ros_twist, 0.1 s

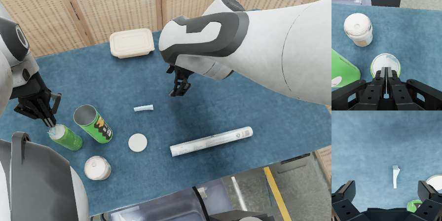R 532 -85 142, 2 41 -91, -100 7 1, 85. L 445 299 184, -52 -5 -86, -13 99 3, 2. Camera 165 -6 776, 39 -6 -92, -18 -98 -1

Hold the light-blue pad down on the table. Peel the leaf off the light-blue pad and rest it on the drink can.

right_twist: {linear: {x: 0.000, y: 0.000, z: 0.000}, angular: {x: 0.00, y: 0.00, z: 0.00}}
right_gripper: {position: 0.085}
left_twist: {linear: {x: 0.003, y: 0.000, z: -0.002}, angular: {x: 0.00, y: 0.00, z: 0.00}}
left_gripper: {position: 0.000}
